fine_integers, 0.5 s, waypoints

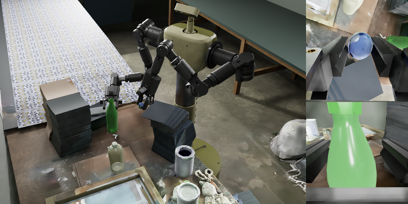R 443 -275 195, 73 67 -14, 67 -74 -1, 68. L 495 64 405, 18 -25 -95, -8 -97 23, 32. Camera 1502 1047 1385, -61 -55 -56, -67 74 0
44325,-27460,19487,-19287,-7406,-16739,6834,49508,6445,40505,28820,-895,2840,3190

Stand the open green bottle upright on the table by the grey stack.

43042,-28608,21277,-19120,-7639,-16585,7750,49510,6449,40495,28812,-895,2844,0
